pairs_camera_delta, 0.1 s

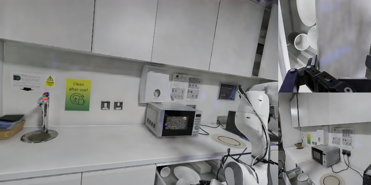R 322 557 720, -32 53 79, 11 84 -52, 88. Camera 491, 11 -99 -10

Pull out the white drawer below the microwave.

position x=+7 y=-16 z=-12 rotation rx=-2.0 ry=-0.1 rz=-1.3
